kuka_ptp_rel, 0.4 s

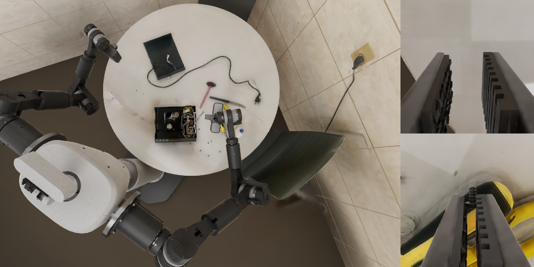R joints -44 68 42 -88 47 96 -75, 536 -219 68, 14 11 -98, 86 47 18, 5. L joints -111 -93 101 -109 0 130 -11, 482 425 95, 0 2 -100, -2 -100 -2, 15. Camera 298 -293 1338, 10 7 -99, 58 -81 0

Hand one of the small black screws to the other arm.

R: PTP_REL {A1 -8.05, A2 18.98, A3 21.31, A4 7.20, A5 -16.90, A6 4.17, A7 2.77}
R: GRIP(2.0)
L: GRIP(13.4)
